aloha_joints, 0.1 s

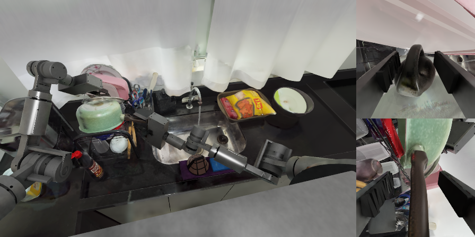R joints 124 -85 -131 -64 -27 3 -28, 596 81 242, 68 74 4, 16 -20 97, 60. L joints 32 89 -79 -65 -16 92 -17, 770 238 293, 41 -42 -81, -27 -91 33, 46. Torso joints 294. Base. Head -11 52. Camera 61 -12 892, 61 -13 -78, -20 -98 0
[0.554, 1.548, -1.377, -1.134, -0.287, 1.601, -0.298, 0.48, 2.167, -1.476, -2.278, -1.125, -0.471, 0.061, -0.490, 0.62, 0.294, 0.000, 0.000, 0.000, -0.200, 0.899]

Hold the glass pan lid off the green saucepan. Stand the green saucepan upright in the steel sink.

[0.557, 1.552, -1.370, -1.115, -0.280, 1.580, -0.295, 0.48, 2.179, -1.491, -2.270, -1.096, -0.479, 0.048, -0.490, 0.62, 0.294, 0.000, 0.000, 0.000, -0.199, 0.899]
